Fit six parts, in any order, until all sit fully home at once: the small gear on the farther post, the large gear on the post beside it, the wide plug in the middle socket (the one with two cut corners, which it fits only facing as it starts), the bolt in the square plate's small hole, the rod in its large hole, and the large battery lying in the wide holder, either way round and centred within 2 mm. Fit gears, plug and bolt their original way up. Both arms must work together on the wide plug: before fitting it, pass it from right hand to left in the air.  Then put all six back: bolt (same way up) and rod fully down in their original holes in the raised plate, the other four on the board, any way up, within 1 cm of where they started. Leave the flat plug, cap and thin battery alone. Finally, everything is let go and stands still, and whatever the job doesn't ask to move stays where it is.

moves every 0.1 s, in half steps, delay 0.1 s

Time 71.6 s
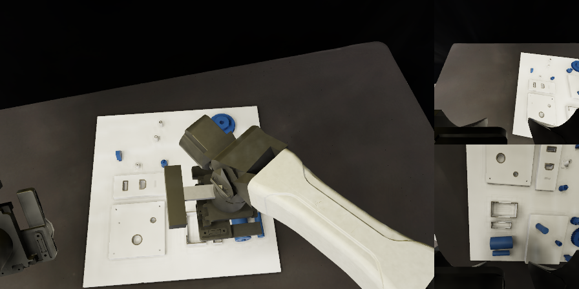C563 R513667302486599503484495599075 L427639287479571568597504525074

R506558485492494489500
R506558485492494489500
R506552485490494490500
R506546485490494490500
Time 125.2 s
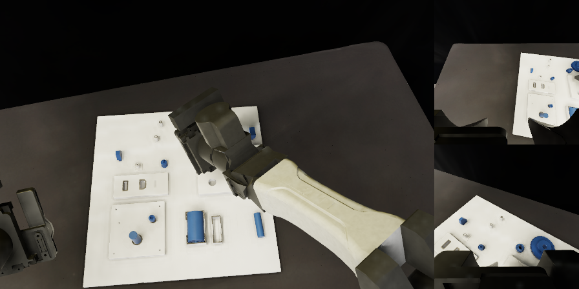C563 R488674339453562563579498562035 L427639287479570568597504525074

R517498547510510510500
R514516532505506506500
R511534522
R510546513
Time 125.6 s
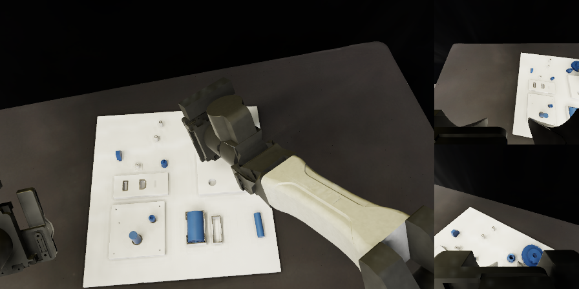C563 R489671345452555568581498558035 L427639287479570568597504525074

R507550510
R507552510
R507552510
R507552510
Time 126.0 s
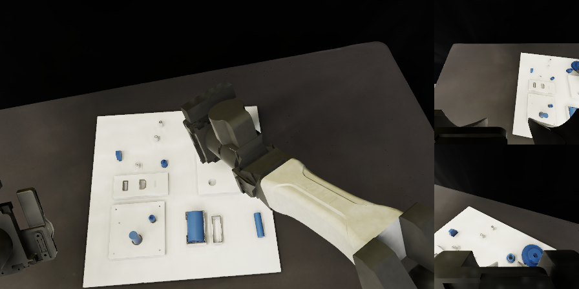C563 R489674345452554569581498558035 L427639287479570568597504525074

R509552508
R509544508
R509540508
R509534508
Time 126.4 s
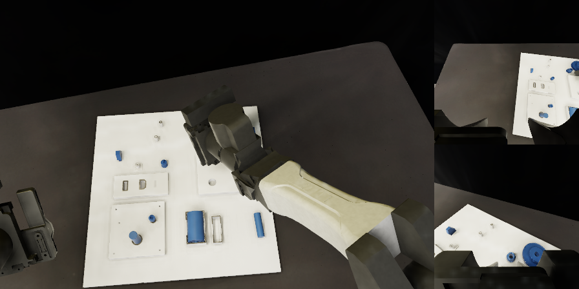C563 R489677345452554569581498558035 L427639287479570568597504525074

R509532508
R510534507
R510534507494502499500
R508532504
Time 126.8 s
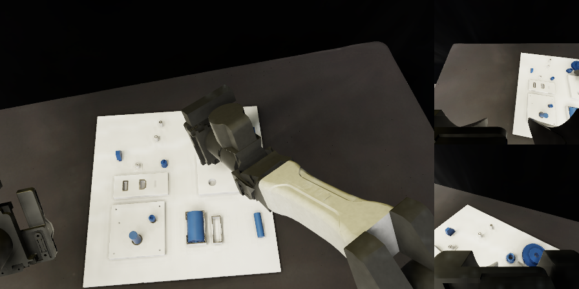C563 R490677346452554569582498558035 L427639287479570568597504525074

R506520501
R500506500
R496496501
R496494501
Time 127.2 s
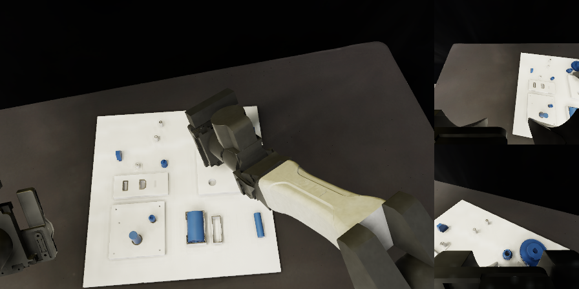C563 R491681346454556569582499557035 L427639287479570568597504525074

R496496501
R497496500
R497496500
R497498500
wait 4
R493502508
R489508516
R489508516
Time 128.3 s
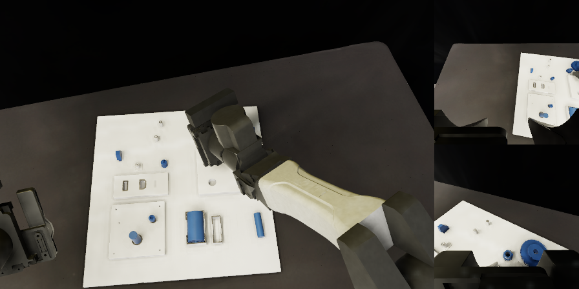C563 R491681346453556568582499557035 L427639287479570568597504525074

R487506520
R485496521
R482492526
R482492526
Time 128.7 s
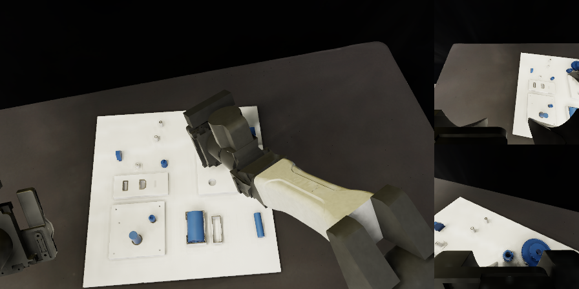C563 R490685347454557568582499557035 L427639287479570568597504525074

R483494525
R485496524
R485496521
R490492517
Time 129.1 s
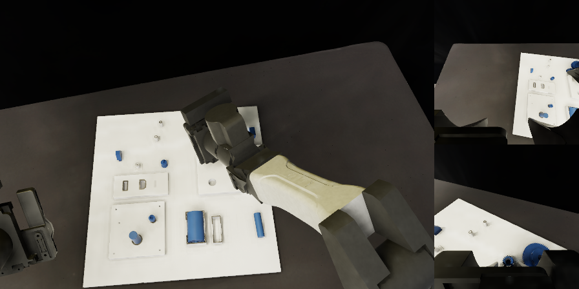C563 R489686350453557568582499557035 L427639287479570568597504525074

R492490513
R492486513
R492486513
R492486513
R492486513
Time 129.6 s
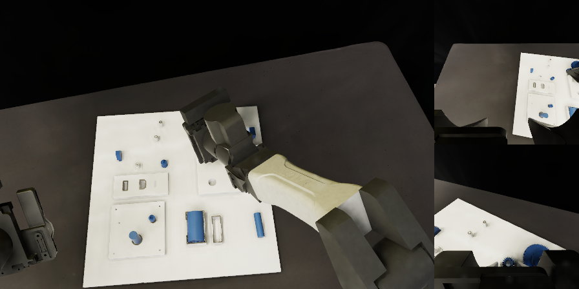C563 R488686350453557568582499557035 L427639287479570568597504525074

R494490509
R498496504
hold
hold
